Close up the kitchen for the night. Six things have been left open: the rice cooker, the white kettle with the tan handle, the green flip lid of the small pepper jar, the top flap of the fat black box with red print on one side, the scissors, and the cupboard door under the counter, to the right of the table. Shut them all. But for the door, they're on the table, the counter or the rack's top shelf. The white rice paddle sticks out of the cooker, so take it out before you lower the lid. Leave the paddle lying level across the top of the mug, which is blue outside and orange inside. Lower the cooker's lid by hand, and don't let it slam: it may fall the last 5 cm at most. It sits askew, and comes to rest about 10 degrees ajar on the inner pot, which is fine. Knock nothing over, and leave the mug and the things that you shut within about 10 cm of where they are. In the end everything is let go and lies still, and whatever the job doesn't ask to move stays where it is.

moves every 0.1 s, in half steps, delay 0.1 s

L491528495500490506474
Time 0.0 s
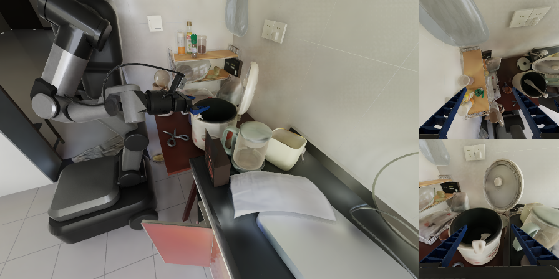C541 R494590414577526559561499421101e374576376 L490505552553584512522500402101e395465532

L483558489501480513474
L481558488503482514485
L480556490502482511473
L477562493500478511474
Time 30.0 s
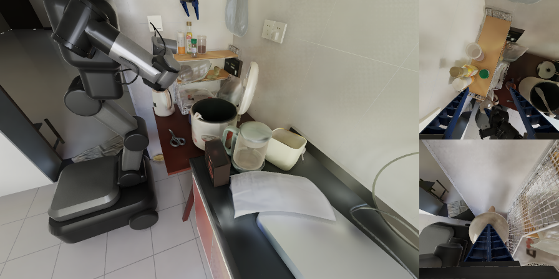C541 R417603527463571560585500553000e455563421 L475528555523593529565508424089e396465532

R489544511
R496536500
R507494492
R511456483
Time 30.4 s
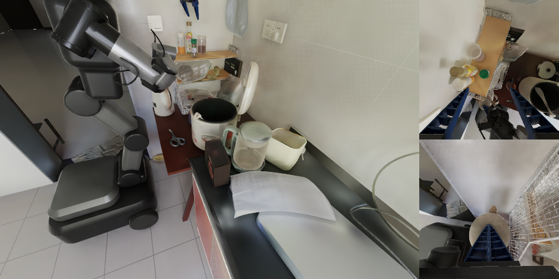C541 R415610528463571560585500553000e453565422 L475528555523593529565508424089e396465532

R517430483
R517430483
R512458492
R507486498e511486498
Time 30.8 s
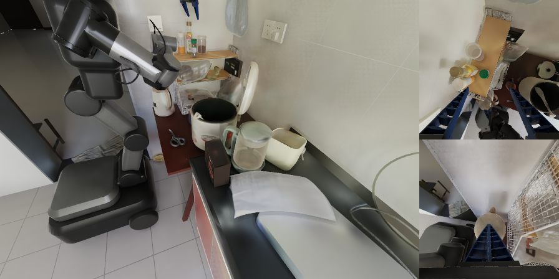C541 R418598525463571560585500553000e457561421 L475528555523593529565508424089e396465532

Re508492497
hold
hold
hold
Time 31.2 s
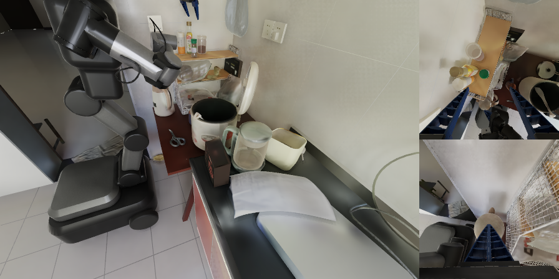C541 R418597525463571560585500553000e458559420 L475528555523593529565508424089e396465532

R521502478490510503525
R542502456481520504525
R540500462485518501519
R540498462485516501516
R546500453480520503513
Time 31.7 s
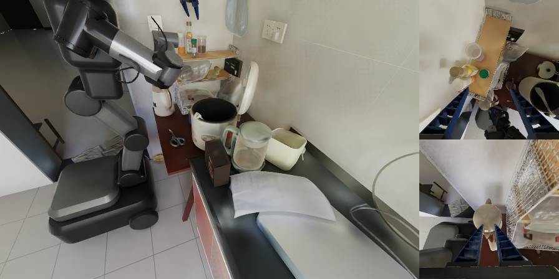C541 R425598518468576556590507542027e460558417 L475528555523593529565508424089e396465532

R543500461485518501507
R540500462485516501500
R546500451482520502500
R543498461485518501500e526460476
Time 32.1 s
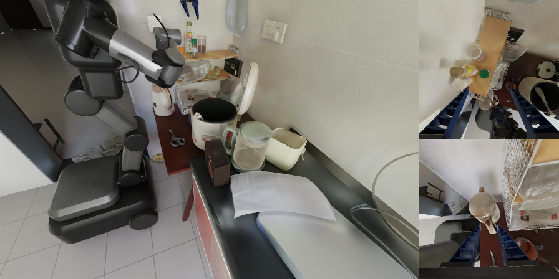C541 R433599509473583550595514528036e463554413 L475528555523593529565508424089e396465532

R541500460485518501500e528452477
R550500453482520502500
R544500457485516501500
R546500458485518501500
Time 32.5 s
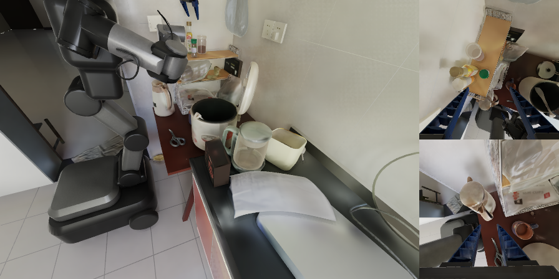C541 R442599500478588543598518513036e468547408 L475528555523593529565508424089e396465532

R549502450480522501500e519450477
R546500458484518502500e521444480
R549500457485516501500
R551502451482522502500
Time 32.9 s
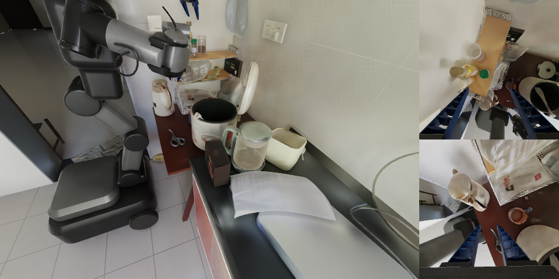C541 R450599491481592535598521498036e471540404 L475528555523593529565508424089e396465532

R545502455483520500500
R545502455483518500500e510454485
R549502450482520502500e511446483
R552502454485520501500
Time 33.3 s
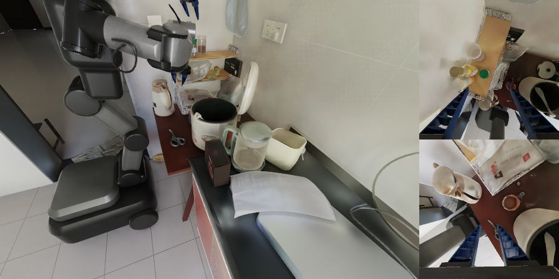C541 R459600482484595526596521481036e472534400 L475528555523593529565508424089e396465532

R547502456485520501500
R548504448482522502500
R544502453484520502500e504460491
R544504453484520502500e503456493
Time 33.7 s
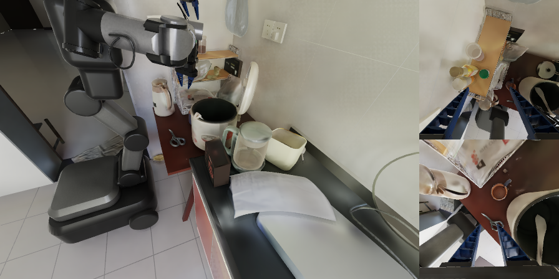C541 R468601472486598517592520465036e473528397 L475528555523593529565508424089e396465532

R554502448483522500500
R548504452483520500500
R545504451484520502500
R545506449484522502500e502472501
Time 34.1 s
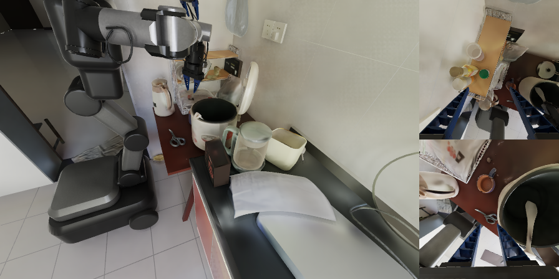C541 R478601462486599507585516450036e473523396 L475528555523593529565508424089e396465532

R546506451484520502500e501466503
R549504450485518501500
R551506447482522502500
R543508448484520502500
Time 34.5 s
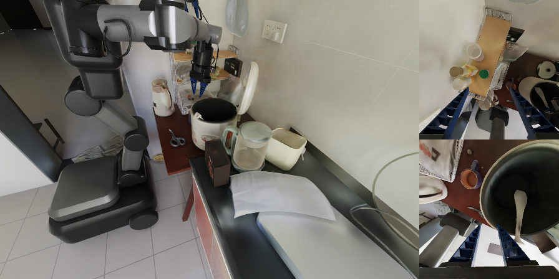C541 R487603452484599499577511437036e473519397 L475528555523593529565508424089e396465532

R542508452486520503500e501486513
R542508452486520503500e501484520
R546506453485520501500
R526504471491512501500
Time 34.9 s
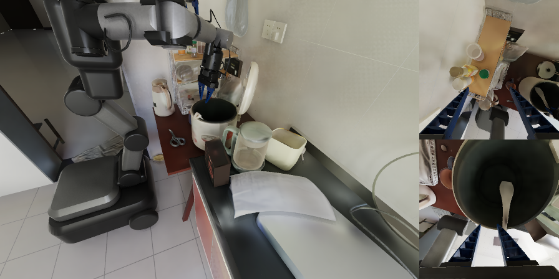C541 R495604442481598491566506425036e473518399 L475528555523593529565508424089e396465532

R519506477493508502500
R518506477492508503500e501492520
R518508475493510502500e500488522
R521502480494508500500
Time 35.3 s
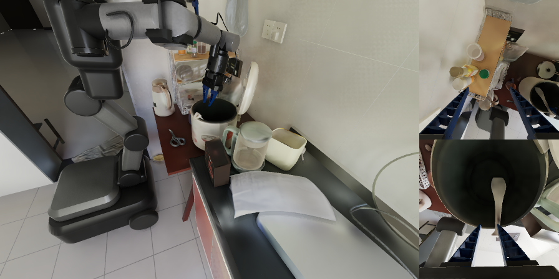C541 R499606437479597487560503420036e474518402 L475528555523593529565508424089e396465532

R515502484496506500500
R511502489496504500500
R506504490496504500500
R506504490
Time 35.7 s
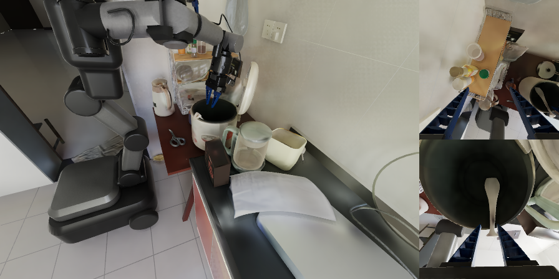C541 R502606434478597485557500418036e474517404 L475528555523593529565508424089e396465532

R506504490497504501500
R506502490e499496515
R505502493497502501500e499496515
R507500494
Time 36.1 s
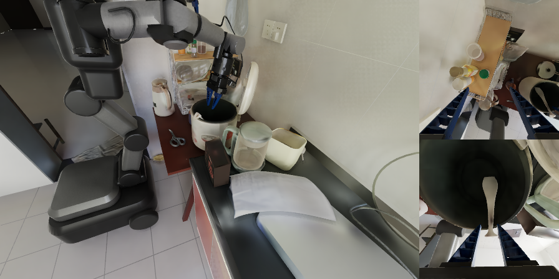C541 R503607432477596484555500416036e473518405 L475528555523593529565508424089e396465532

hold
hold
hold
R492528493
R485558488
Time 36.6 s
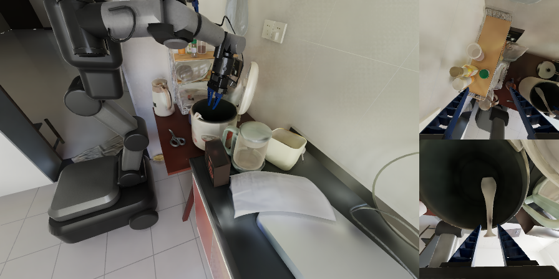C541 R504607432478596484554499416036e473518406 L475528555523593529565508424089e396465532

R482562485
R480562484
R479568488
R481558488
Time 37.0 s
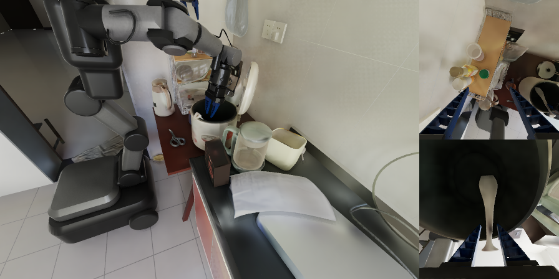C541 R501619430478596484554499416036e473523404 L475528555523593529565508424089e396465532

R483548489
R485548490
R486534491499500502464e496528494
R493514497499500502464e497518497
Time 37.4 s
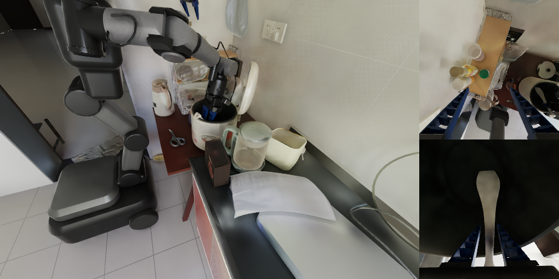C541 R498629427478596484555498416030e473528403 L475528555523593529565508424089e396465532

R497502501501502503477
R497502501500502500477
R497502501500500500477
R504464501503498499490
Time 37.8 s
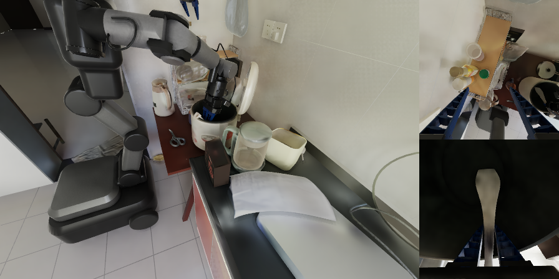C541 R498630427477596484554498416024e473528402 L475528555523593529565508424089e396465532

R510426502503496499490
R516406504508486490490
R512410509515476484490
R507416505517470483490
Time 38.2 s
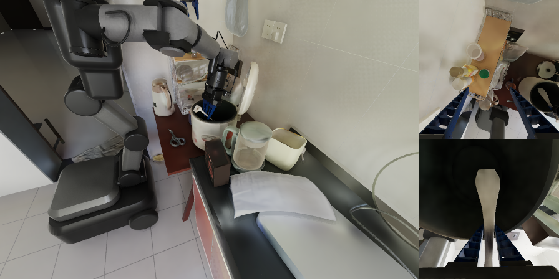C541 R499617427481597486560500420024e473520396 L475528555523593529565508424089e396465532

R507420505517470483490
R507420505517472483490
R507420505517472483490
R505450504511484489490
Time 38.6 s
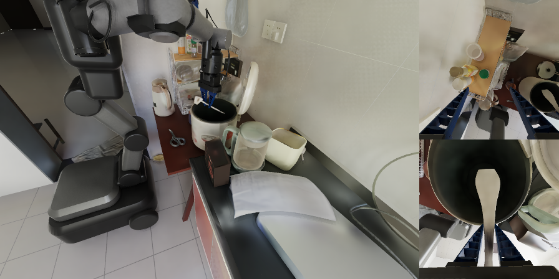C541 R499602428494600495576501435024e470508384 L475528555523593529565508424089e396465532

R503482503504496495490
R502498501
R504498501
R504498501
